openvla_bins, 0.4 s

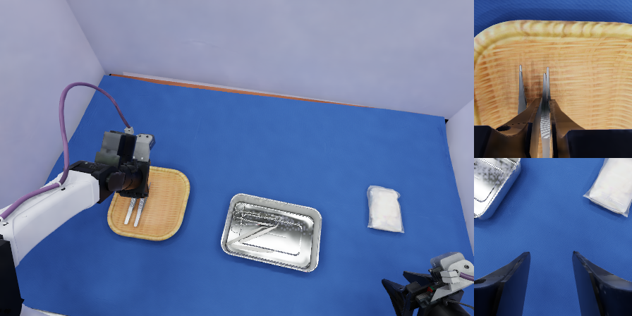R 323 242 559, -27 -47 84, 95 -27 15, 44. L -254 85 761, 6 5 100, 99 12 -7, 9. Camera 749, 0 -45 -89

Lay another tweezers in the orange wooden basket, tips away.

128 128 128 128 128 128 126 128 128 128 128 128 128 71
